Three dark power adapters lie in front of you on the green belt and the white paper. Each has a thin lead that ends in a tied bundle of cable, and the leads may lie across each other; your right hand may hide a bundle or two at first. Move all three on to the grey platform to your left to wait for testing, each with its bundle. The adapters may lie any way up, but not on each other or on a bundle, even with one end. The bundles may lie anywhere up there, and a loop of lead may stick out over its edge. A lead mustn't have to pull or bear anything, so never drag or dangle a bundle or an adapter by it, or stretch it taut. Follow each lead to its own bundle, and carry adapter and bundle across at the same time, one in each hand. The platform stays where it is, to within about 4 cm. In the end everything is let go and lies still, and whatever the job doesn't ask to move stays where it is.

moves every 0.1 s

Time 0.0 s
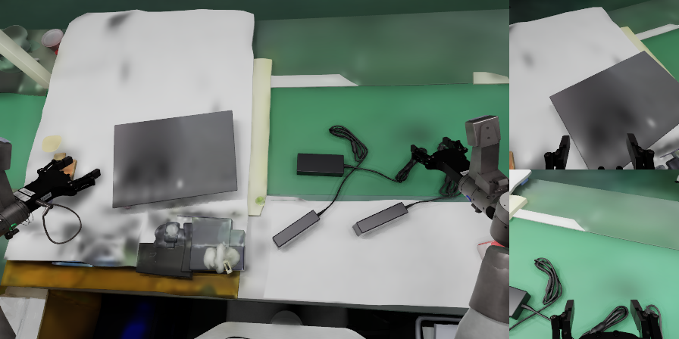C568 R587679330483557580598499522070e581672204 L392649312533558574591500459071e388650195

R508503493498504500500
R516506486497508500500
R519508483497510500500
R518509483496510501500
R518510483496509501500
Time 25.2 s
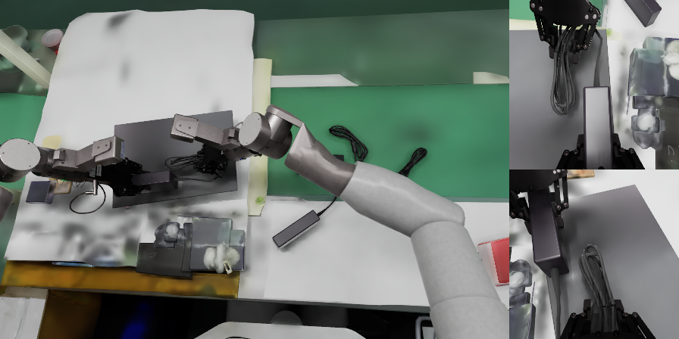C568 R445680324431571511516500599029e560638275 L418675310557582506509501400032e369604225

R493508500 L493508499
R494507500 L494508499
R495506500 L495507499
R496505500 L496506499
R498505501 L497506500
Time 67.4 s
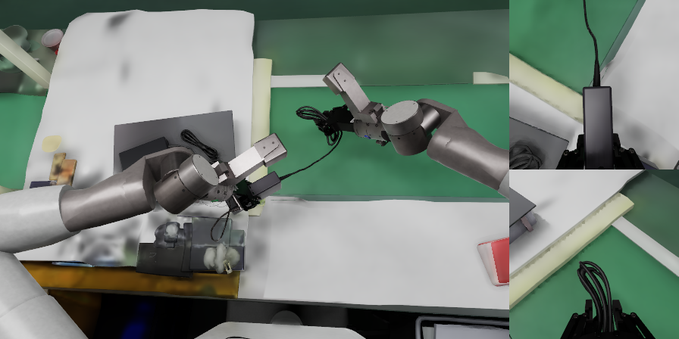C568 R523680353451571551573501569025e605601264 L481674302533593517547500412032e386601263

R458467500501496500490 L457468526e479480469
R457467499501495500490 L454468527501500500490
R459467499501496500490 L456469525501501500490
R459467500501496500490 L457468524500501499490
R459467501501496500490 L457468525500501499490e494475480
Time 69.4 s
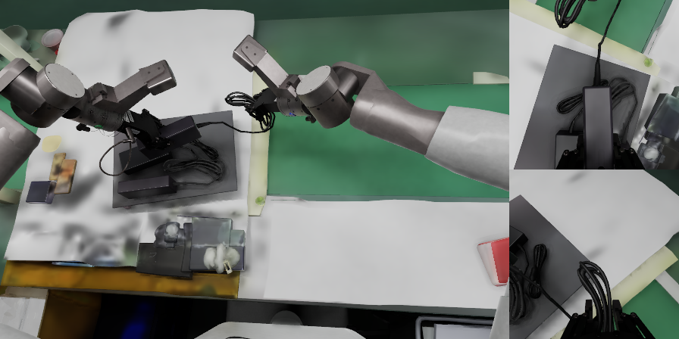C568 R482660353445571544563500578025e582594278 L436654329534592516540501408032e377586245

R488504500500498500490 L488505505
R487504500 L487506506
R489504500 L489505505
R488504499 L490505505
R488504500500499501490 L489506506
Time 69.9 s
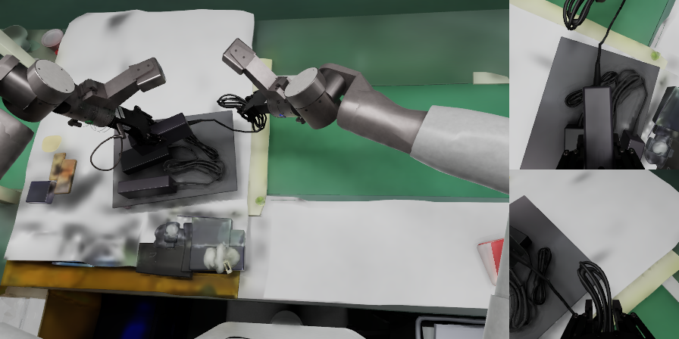C568 R476661353444571543561500579025e578595279 L430655333534593516540501408032e378586246

R487505500 L488507506499501500490
R489505500 L489506505
R488505499500499500490 L490506505
R487504500 L489506505499501500490
R487505500500498500490 L488506505
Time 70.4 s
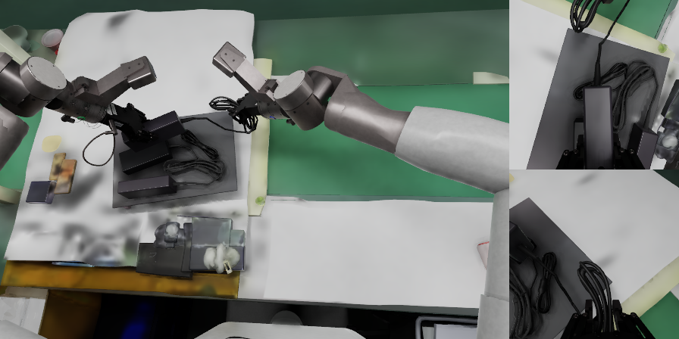C568 R471663353443571542560501580025e573597281 L425658336535593515538501408032e378586248

R488505500 L489506505
R489505500 L490507505
R489506499 L489507505499501500490
R488507499501499500490 L488507506
R489506500 L490507505
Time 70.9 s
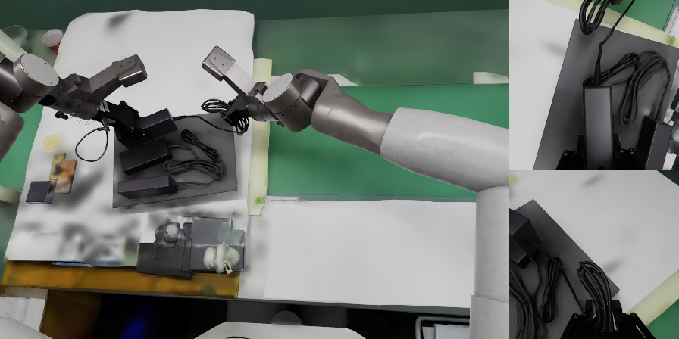C568 R466666353442571541559500581025e569598282 L419660339535593515537501407032e379587250

R489507500500499500490 L490507505500501500490
R489507500 L489508505
R488508499500498500490 L488508505
R489507499 L490508504
R490507500 L491508505499501500490
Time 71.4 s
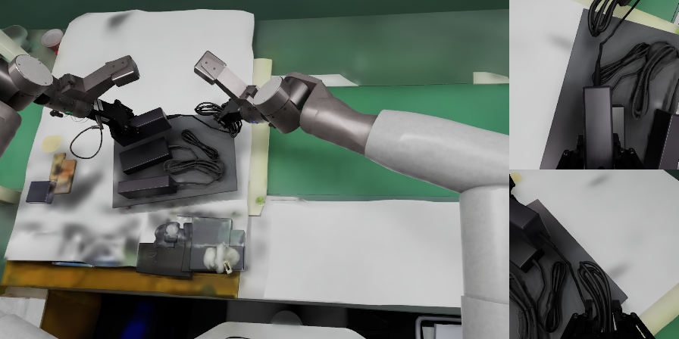C568 R461668353442571540557500582025e564600283 L414663342535593515536501407032e380588252

R489508500 L490508505
R488509499500499499490 L489509505
R490508499 L491508504
R490508499e492512500 L491509504
R490510499500499500490e492514500 L491510505499501500490
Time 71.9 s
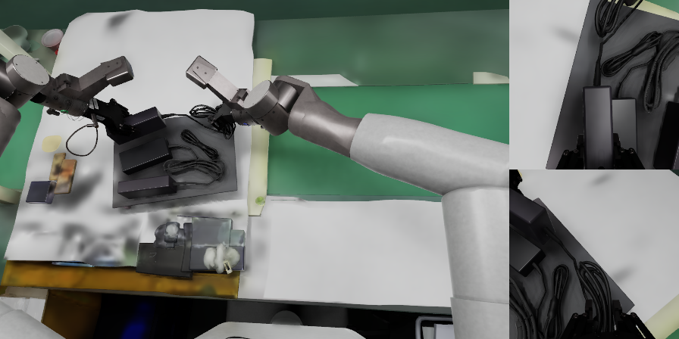C568 R456672353442571540556499583025e559603283 L408666345535593514535501406032e382589255

R488511498 L490511505
R490509499 L492509504
R490509499 L492510503
R491511499 L493511504
R491512498 L492512504
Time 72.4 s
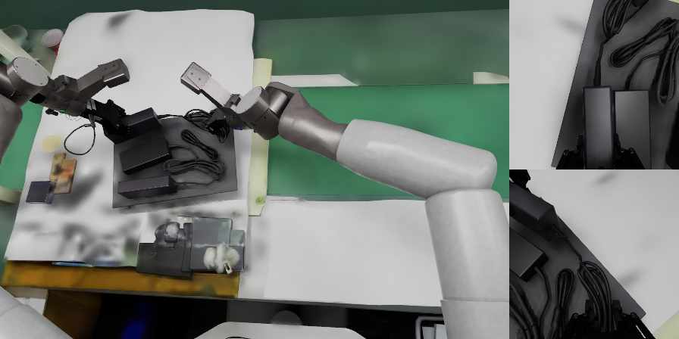C568 R452676353441571539556500583025e555607283 L404671348535593514535501406032e383591258

R491511499 L493511504
R492511499 L495510503
R494511499e495514499 L498509502
R496510499e497514499 L498509502
R495509498 L498509502
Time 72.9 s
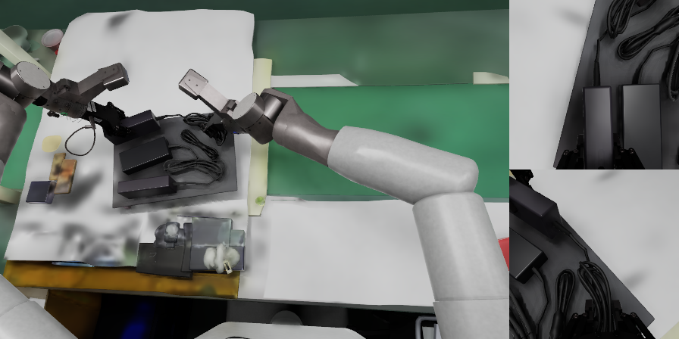C568 R450681353442571539556500583025e552612283 L401676349535593513535500406032e385593261

R495508498 L498508502
R495507498 L499507502
R496506499 L500505502
R497506499 L501505501
R498506499 L502505500
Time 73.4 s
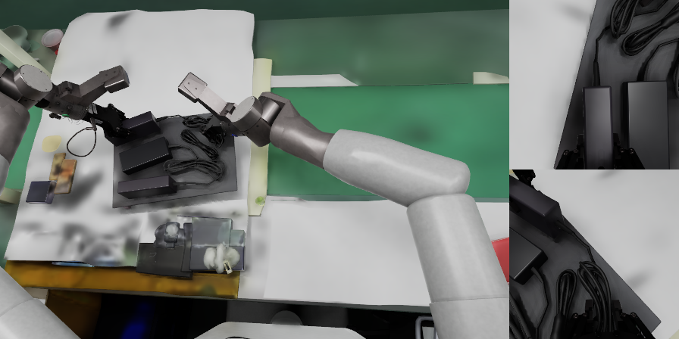C568 R448683353441571539556500583025e550614282 L400679350535593513535500406032e386595262

R498506499 L502505500
R498506500e499510498 L502505500
R498506499e500511498 L502505500
R498506498 L502505501
R500505500 L502505501
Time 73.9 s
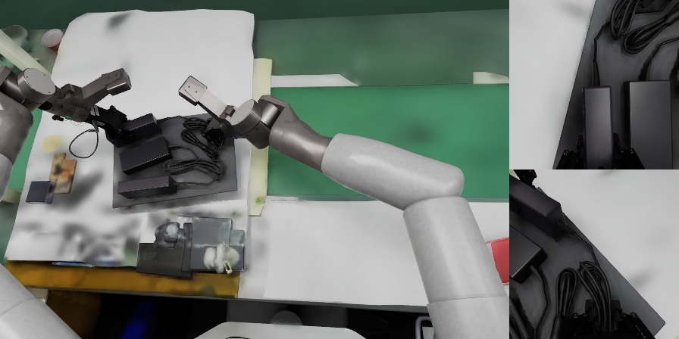C568 R448686353441571539555500583025e550617282 L400681350535593513535500406032e386596262

R500506500 L502505501
R499506500 L502504500
R498506499 L502504500
R498505499 L502505500
R498505499 L502505500
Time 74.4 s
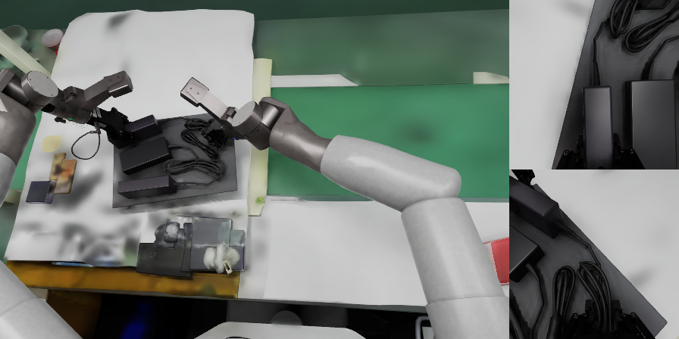C568 R448688353441571539556500583025e550618282 L399683350535593513535500406032e386597263

R498505499 L502504501
R498503498e500507499 L502502501
R499502498e501507499 L502501501
R499502498 L502500500
L502500500
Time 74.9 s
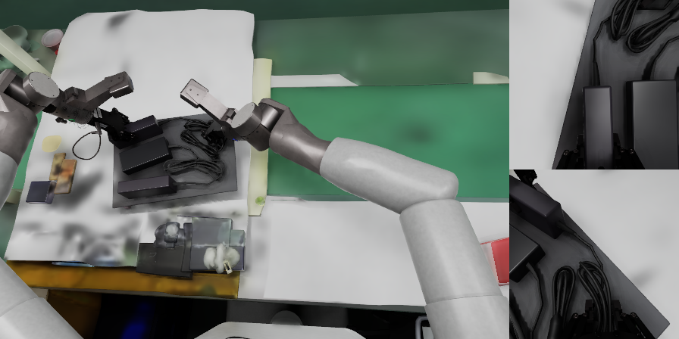C568 R448688353441571539556500583025e550620281 L400684350535593513535500406032e386597263

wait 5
R500500500500500500517 L500500500500500500515
R500500500500500500517 L500500500500500500515
R500500500500500500514 L500500500500500500513
hold
hold
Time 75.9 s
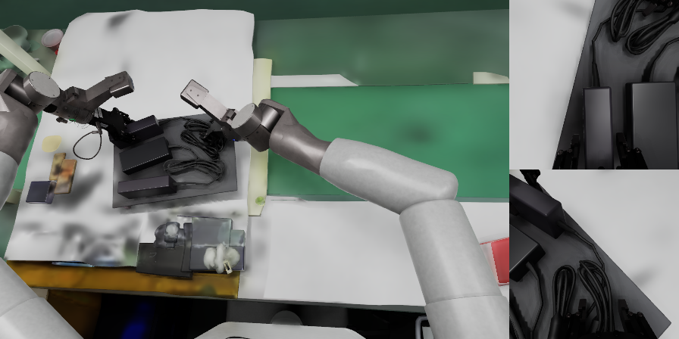C568 R448689353441571539556500583040e550619281 L400683350535593513535500406045e386597263

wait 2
R500489500 L500489500
R500478500 L500478500
R500460501 L498462500
R503450502 L496453499
R512445495501500501530 L485449496501500500525
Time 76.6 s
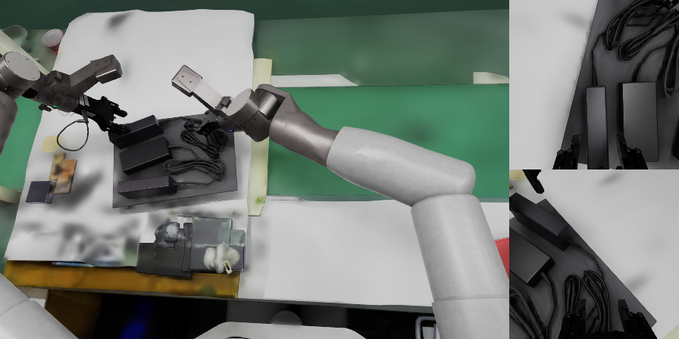C568 R448674351442571539555500583045e553613283 L399668350535593512534500406050e385592261

R523447489501500501530 L475450491501500500525
R517468493501500501519 L479470494501499500516
R506487499 L492490499
L498501499
hold
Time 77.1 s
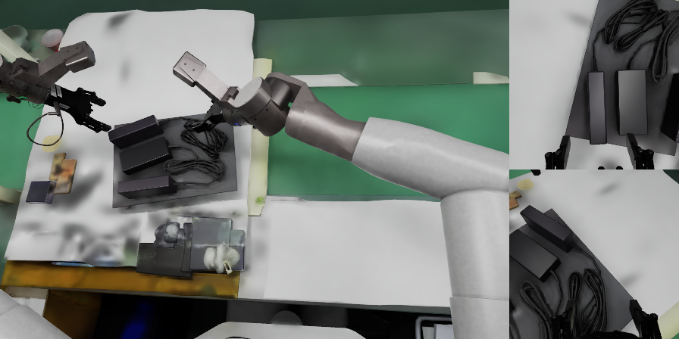C568 R453663349441571539555500583069e562608283 L393658348535593513534501406070e384588258

hold
hold
hold
hold
hold
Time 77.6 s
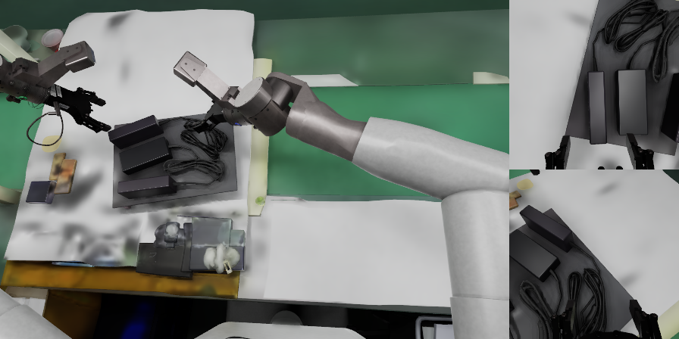C568 R453663349441571539555500583069e562608283 L393658348535593513534500406070e384588258

hold
hold
hold
hold
hold
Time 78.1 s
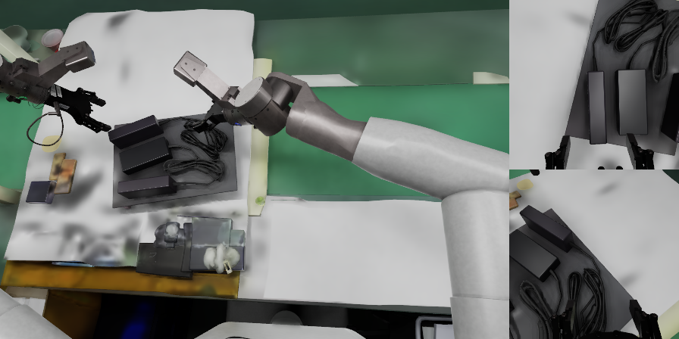C568 R453663349441571539555500583069e562608283 L393658348535593513534500406070e384588258

hold
hold
hold
hold
hold
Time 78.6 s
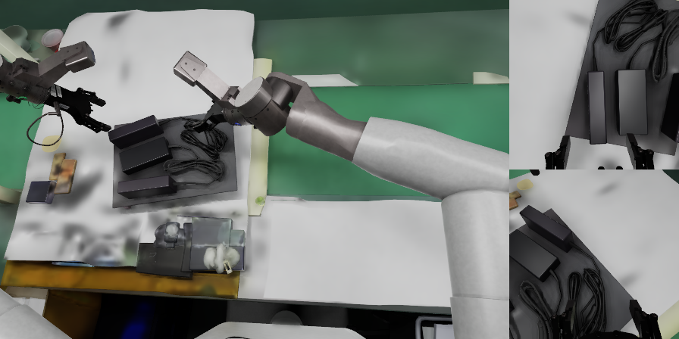C568 R453663349441571539555500583069e562608283 L393658348535593513534500406070e384588258

done
